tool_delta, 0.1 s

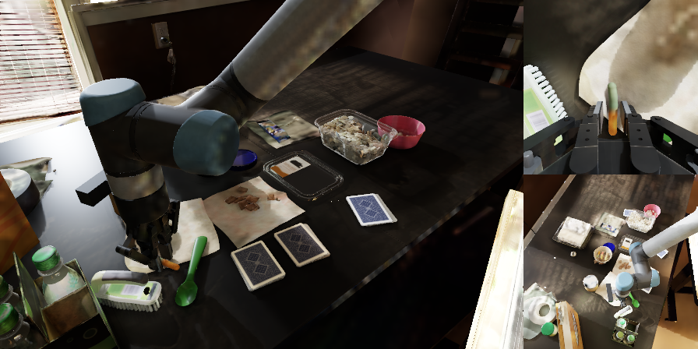R -189 450 398, 1 100 -1, 40 0 92, 21. Camera 473, -2 58 81, 100 3 0

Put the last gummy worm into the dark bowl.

R504501498500501501479
